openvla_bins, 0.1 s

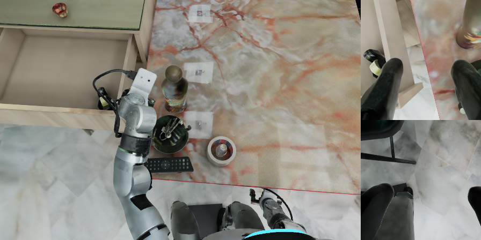R 336 300 970, 13 -8 99, 98 13 -12, 78. L -121 -73 719, -2 -28 96, 91 39 13, 49. Camera 1132, -2 -37 -93

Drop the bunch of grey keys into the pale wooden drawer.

128 128 128 128 128 128 255 140 134 124 113 129 143 156
